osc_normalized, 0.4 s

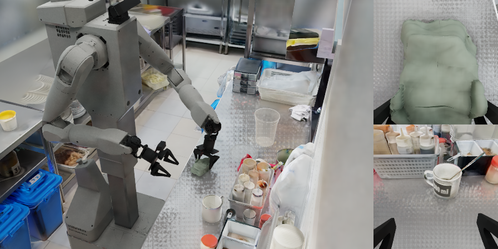R 447 -247 181, 93 0 -36, 0 -100 0, 89. L 511 13 21, -9 -34 -94, -96 27 -1, 77. Camera 978 -1420 1302, -30 77 -56, 93 37 0

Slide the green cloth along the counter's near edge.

[0.006, 0.000, 0.013, 0.000, 0.000, 0.000, -0.91, -0.002, 0.003, 0.002, 0.000, 0.000, 0.000, -0.68]
